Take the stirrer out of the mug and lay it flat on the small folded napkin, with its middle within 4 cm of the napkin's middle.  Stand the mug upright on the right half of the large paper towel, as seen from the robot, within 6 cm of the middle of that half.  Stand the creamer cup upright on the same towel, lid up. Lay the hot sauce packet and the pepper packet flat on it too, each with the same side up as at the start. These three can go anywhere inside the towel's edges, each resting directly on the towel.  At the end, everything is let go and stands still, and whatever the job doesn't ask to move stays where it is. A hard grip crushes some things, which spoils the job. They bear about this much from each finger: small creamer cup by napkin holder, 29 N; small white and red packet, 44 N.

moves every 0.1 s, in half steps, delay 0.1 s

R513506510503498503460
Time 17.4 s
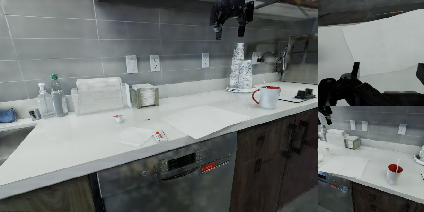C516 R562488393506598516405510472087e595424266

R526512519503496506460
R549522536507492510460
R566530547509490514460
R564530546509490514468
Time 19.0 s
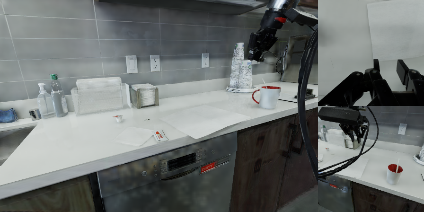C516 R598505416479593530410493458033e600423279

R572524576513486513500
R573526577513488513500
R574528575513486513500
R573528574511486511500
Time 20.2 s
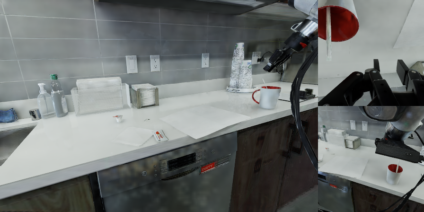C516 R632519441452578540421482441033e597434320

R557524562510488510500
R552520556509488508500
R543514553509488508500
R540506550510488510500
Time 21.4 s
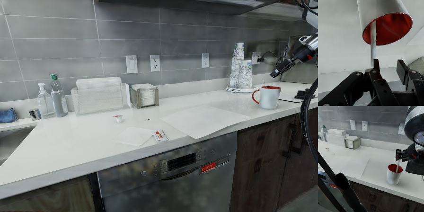C516 R649527455442571540428479434033e611454340

R519496521507494507500
R513494518507494504500
R507492515507496504500
R504490513507496504500
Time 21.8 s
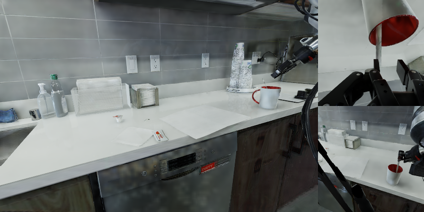C516 R651528456441570540429478433033e613457342

R502488510507496504500
R502488510507496504500
R501488507507496504500
R503490506504498504500
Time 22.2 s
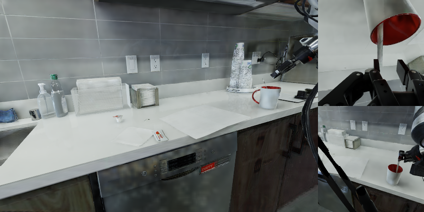C516 R651528457440569541430479432033e614458342

R503494503
hold
hold
R496502501
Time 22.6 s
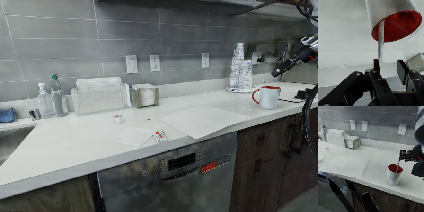C516 R652527457438567541431479431033e616458342

hold
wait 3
R494510506
R490520513
R479536521
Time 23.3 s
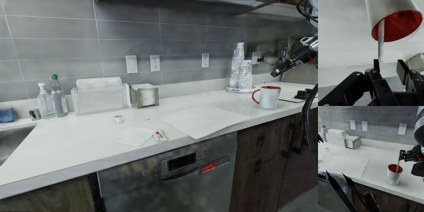C516 R651527458438567541431479431033e615459342

R472548531
R471550533
R472544531
R482532524
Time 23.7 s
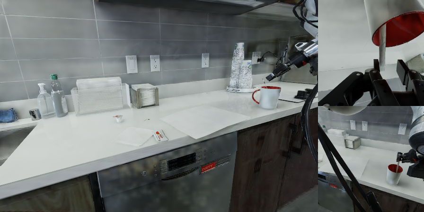C516 R647533461437566540432477431033e615461344

R490518519
R499508513
R504502510
R504502507
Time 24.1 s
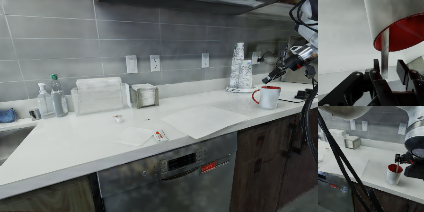C516 R644536462437567540432477431033e614462345

R504502507
R503502506501502496466
R499502504500500497466
R499502501501500499469
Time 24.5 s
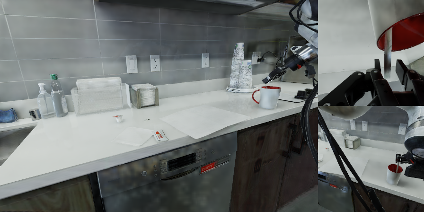C516 R645536463438567541431479431025e614462345

R497502500500500500479
R500502497500500500489
R500502497500500500492
R500502497500500500492
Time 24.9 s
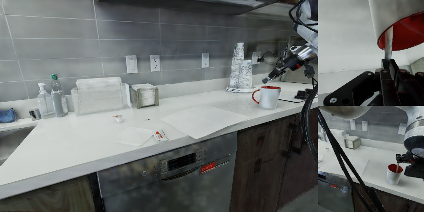C516 R645536464439567541431479431008e613462345

R500502497500500500492
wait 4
R500482500
R499462501
R497420506
R496378507
R494346509
R494334503
R497358494493498501492
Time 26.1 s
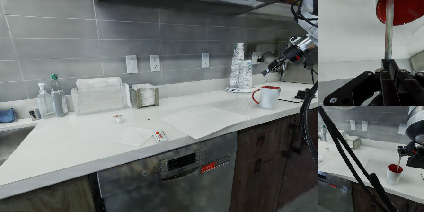C516 R644522467439566544430482431008e613459344

R500390492492498500492
R503438489492498500492
R503472489489498500492
R501492487489498500492
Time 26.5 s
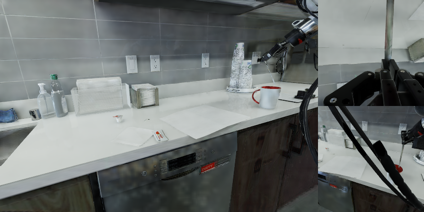C516 R643506468439566544430482430008e614457341

R501498487489498500492
R500498489492498500492
R501498490492498500492
R501496493493500501492
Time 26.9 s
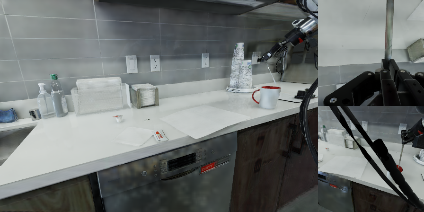C516 R643505467439566543431481431008e615457341

R503496497
hold
hold
hold
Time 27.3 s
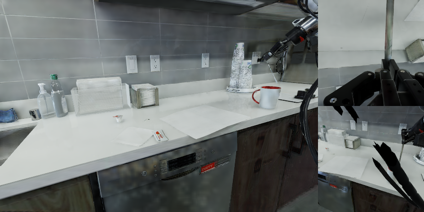C516 R644505466439567541431479431008e615457341

hold
hold
hold
hold
